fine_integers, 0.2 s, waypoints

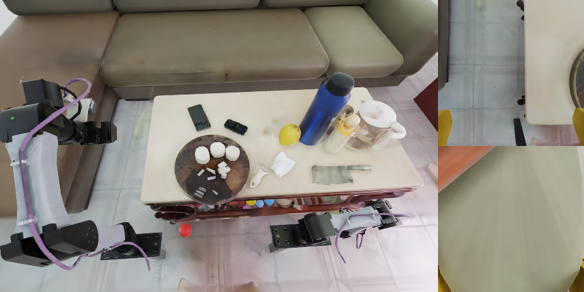R 105 -657 67, 38 -31 -87, -63 -77 0, 80. L 280 357 763, 48 -1 -88, 0 -100 1, 93. Camera -107 -3 1290, 53 -3 -85, -6 -100 0
10476,-65657,6712,27166,-9683,7164,7983,28011,35687,76348,30371,73,7769,9300

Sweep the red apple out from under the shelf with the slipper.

10283,-62435,6319,27675,-9904,6618,3910,28000,35683,76365,30366,78,7776,9300
